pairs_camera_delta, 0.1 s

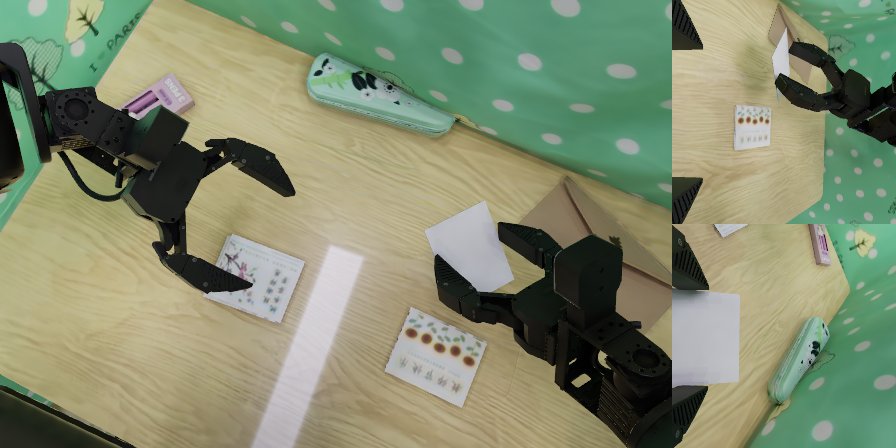R 160 26 683, -43 -45 78, 88 -42 25, 88. L -62 24 633, 78 46 43, -39 89 -25, 108. Camera 765, 0 -25 -97

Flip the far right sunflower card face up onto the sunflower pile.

R: position x=-24 y=-4 z=-40 rotation rx=+5.9 ry=-6.0 rz=-2.2 grip=-10 | L: position x=+25 y=-11 z=-24 rotation rx=-3.7 ry=+7.4 rz=-2.0 grip=-1
